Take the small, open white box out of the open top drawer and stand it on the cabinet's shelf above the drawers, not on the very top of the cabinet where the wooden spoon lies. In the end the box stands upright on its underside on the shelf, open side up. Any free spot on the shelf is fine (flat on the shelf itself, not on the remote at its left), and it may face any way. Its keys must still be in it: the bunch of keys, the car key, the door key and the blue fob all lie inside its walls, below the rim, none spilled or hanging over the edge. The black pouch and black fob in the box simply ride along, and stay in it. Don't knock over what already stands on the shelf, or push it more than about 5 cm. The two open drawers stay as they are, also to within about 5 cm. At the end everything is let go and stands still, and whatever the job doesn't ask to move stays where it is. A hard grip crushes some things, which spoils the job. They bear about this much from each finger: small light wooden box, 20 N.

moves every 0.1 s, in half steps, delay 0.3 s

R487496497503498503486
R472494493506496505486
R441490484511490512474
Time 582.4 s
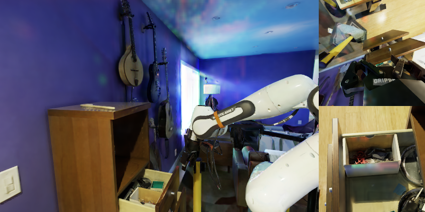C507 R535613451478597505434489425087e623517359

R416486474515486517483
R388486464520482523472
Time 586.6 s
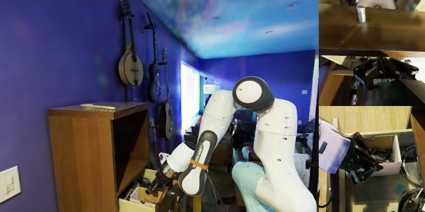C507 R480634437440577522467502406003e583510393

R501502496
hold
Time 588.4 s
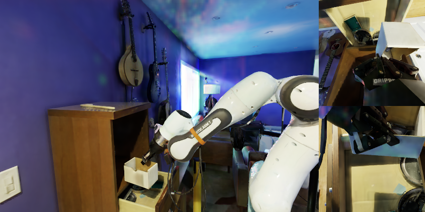C507 R475596444444576532451501413003e603509370

R364512596498504499497
R369514590
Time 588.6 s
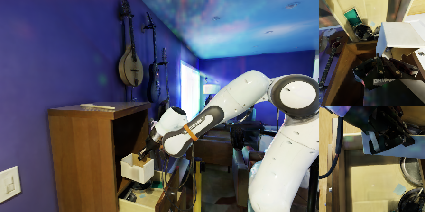C507 R469594449444576533450501414003e597508373

R375514585
R396514568
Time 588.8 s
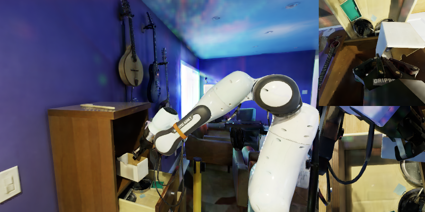C507 R462596455446577533449500414003e588508378

R415514555
R439508538502500507497
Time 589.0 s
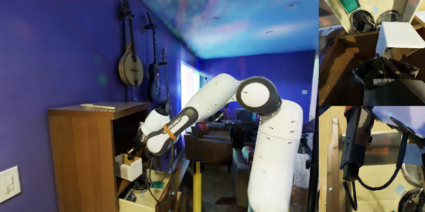C507 R453599461447578533448500415003e578509385

R457508525503500505497
R474510513
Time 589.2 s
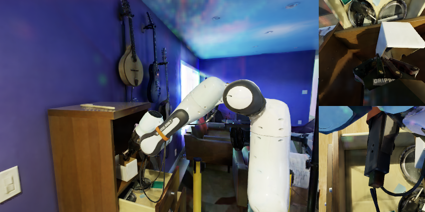C507 R447602466447579533448500415003e571511389

R483510505
R489510504500498500533
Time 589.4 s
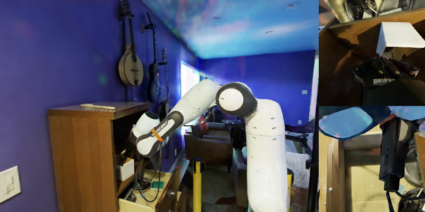C507 R443603468446577533447500415003e567512392

R490510502500498500533
R490510502500498500531
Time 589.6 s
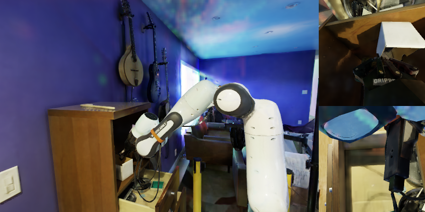C507 R442603469446577534447500415003e566513393

R490498502499498502522
R492488504500498503513
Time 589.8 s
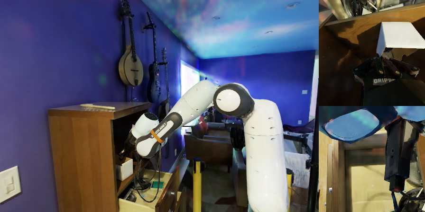C507 R441604469446577534447500415009e566513393

R494484501500498503505
R500488500
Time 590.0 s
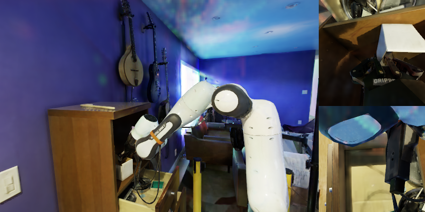C507 R441606469446577534447500415026e565514394

R501494498
R504498498
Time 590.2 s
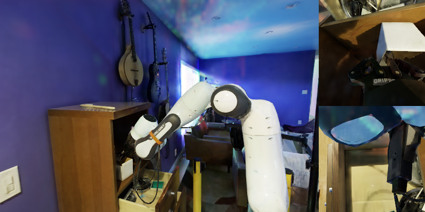C507 R440605470446577533447500415036e564514394

R505498497
R505498497
